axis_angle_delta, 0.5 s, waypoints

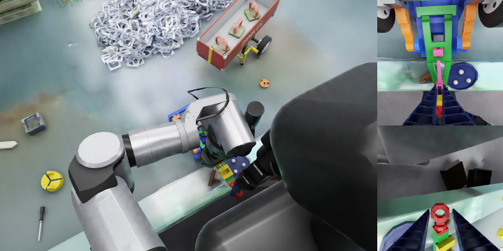R 127 -33 55, -19 51 -84, -4 85 53, 42. L 229 -28 81, 0 -1 -100, 1 -100 1, 10. Camera 92 151 918, 31 -17 -94, -48 -88 0

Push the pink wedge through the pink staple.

right position: 0.0 -0.1 -0.1; rotation: -0.19 0.44 -0.88 0.4; gripper: 0.0
left position: 0.0 0.0 0.0; gripper: 0.0
